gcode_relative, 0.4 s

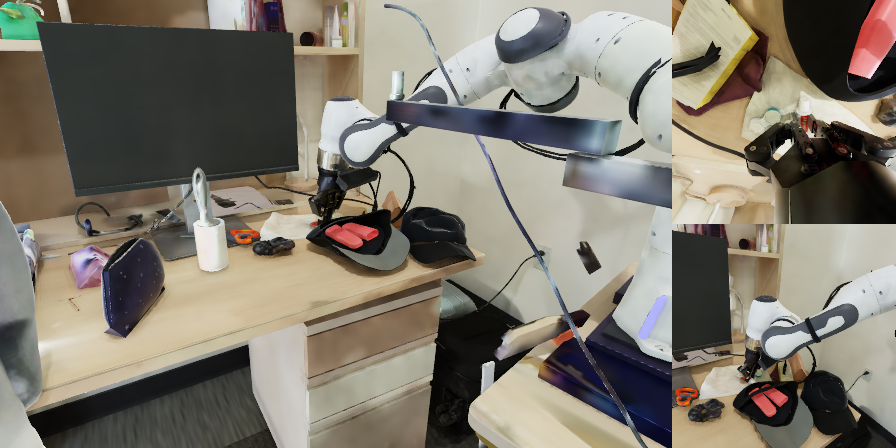R 772 61 23, 17 3 -98, -16 99 0, 23. Camera -75 752 446, 70 -61 -37, -65 -76 0

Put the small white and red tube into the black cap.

G91 G1 X-0.3 Y0.0 Z0.8 A-0.2 B-0.1 C0.0 S0.0
